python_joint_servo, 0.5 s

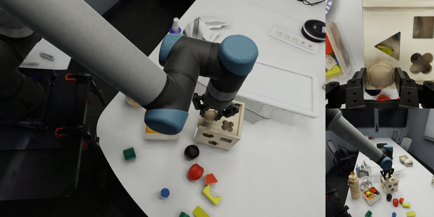R joints -202 -57 102 -135 -90 -91, 616 -99 185, 1 0 -100, 93 -36 0, 36. Camera 446 -373 791, 3 45 -89, 100 -7 0
arm.servo_j([-3.519, -1.001, 1.782, -2.354, -1.568, -1.581])
arm.gripper.move(0.036)

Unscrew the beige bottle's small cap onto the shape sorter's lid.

arm.servo_j([-3.520, -0.990, 1.778, -2.356, -1.575, -1.583])
arm.gripper.move(0.000)
